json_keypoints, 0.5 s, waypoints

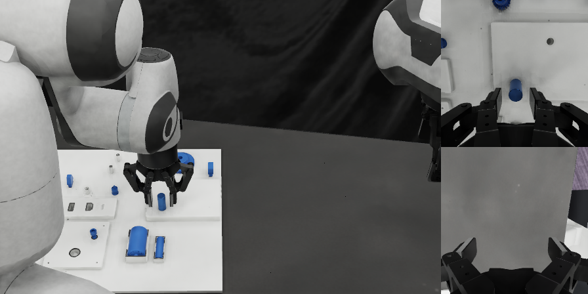R 335 -253 315, 2 -2 -100, -100 1 -2, 85. L 447 193 57, -3 1 -100, 12 -99 -1, 34. Camera -340 -7 908, 74 8 -67, 10 -99 0
{"right": {"points": [332.4, -251.2, 435.0, 387.6, -253.5, 316.3, 282.7, -253.0, 313.8]}, "left": {"points": [450.9, 192.0, 177.3, 450.7, 165.8, 57.0, 444.1, 219.9, 57.6]}}

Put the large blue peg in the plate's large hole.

{"left": {"points": [454.2, 192.9, 174.6, 456.4, 166.3, 54.5, 450.6, 220.5, 54.7]}}
